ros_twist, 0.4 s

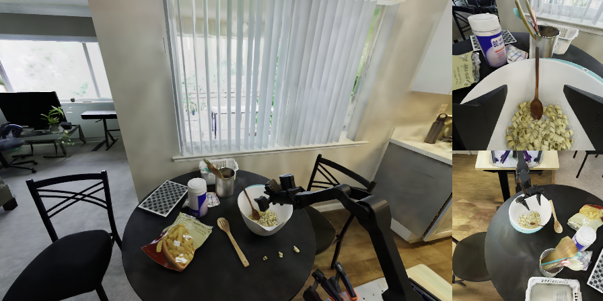R 580 140 206, 79 39 -48, 46 -89 3, 77. Camera -83 519 810, 87 -25 -42, -27 -96 1

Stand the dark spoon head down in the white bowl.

twist: {linear: {x: -0.056, y: -0.006, z: 0.064}, angular: {x: 0.00, y: 0.01, z: 0.00}}
gripper: {position: 0.080}
